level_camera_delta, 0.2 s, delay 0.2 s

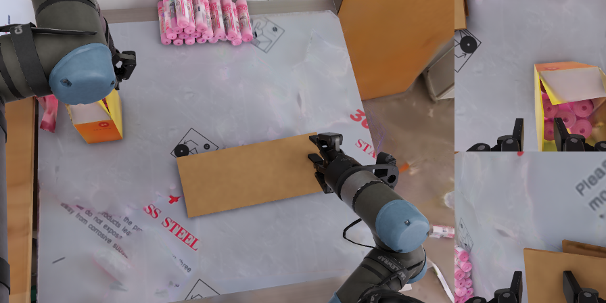R 270 813 291, -21 70 69, 10 71 -70, 43. L -177 688 367, 0 100 0, -99 0 -13, 33. Camera 865, 8 94 32, 100 -9 0

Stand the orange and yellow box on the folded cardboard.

R500500500500500500501 L500511500499499500467
